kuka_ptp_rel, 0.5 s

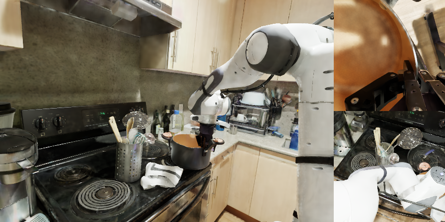R joints -6 10 -36 -122 7 129 -111, 427 -363 150, 0 0 -100, -90 43 0, 4. Camera 95 453 515, 57 -80 -18, -80 -59 7

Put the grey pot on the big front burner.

PTP_REL {A1 -0.62, A2 -3.80, A3 -0.55, A4 2.26, A5 -3.02, A6 -5.14, A7 0.72}
GRIP(0.0)
